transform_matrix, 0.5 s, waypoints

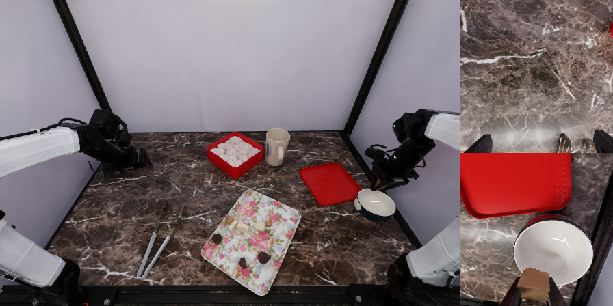R 275 -450 126, 6 11 -99, 9 -99 -11, 24. L 352 319 133, 41 -22 -89, 11 -95 28, 95. Camera -171 -3 652, 76 1 -65, 0 -100 -1
right matrix: 0.994 0.087 0.063 0.275 0.079 -0.991 0.111 -0.450 0.072 -0.105 -0.992 0.126; gripper: 0.024
left matrix: 0.905 0.111 0.410 0.352 0.215 -0.953 -0.216 0.319 0.367 0.284 -0.886 0.133; gripper: 0.095

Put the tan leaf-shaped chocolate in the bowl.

right matrix: 0.992 0.116 0.056 0.269 0.106 -0.981 0.161 -0.466 0.074 -0.154 -0.985 0.118; gripper: 0.013
left matrix: 0.905 0.111 0.411 0.352 0.215 -0.953 -0.216 0.319 0.367 0.284 -0.886 0.133
